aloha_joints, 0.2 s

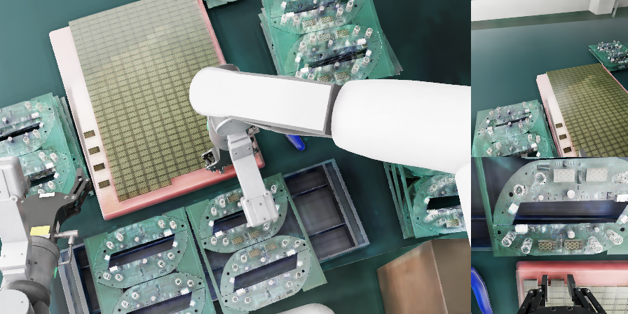R joints 88 12 -123 -64 -10 -37 52, 461 -56 40, 0 0 -100, -5 100 0, 25. L joints 7 18 3 -125 -24 60 8, 468 209 171, 81 -13 -58, -16 -99 0, 70. Camera 172 19 992, 30 -9 -95, -28 -96 0
[0.130, 0.310, 0.061, -2.189, -0.428, 1.044, 0.137, 1.00, 1.543, 0.206, -2.149, -1.125, -0.173, -0.649, 0.904, 0.35]

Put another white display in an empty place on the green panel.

[0.130, 0.310, 0.061, -2.189, -0.428, 1.044, 0.137, 1.00, 1.535, 0.201, -2.150, -1.116, -0.180, -0.653, 0.899, 0.36]
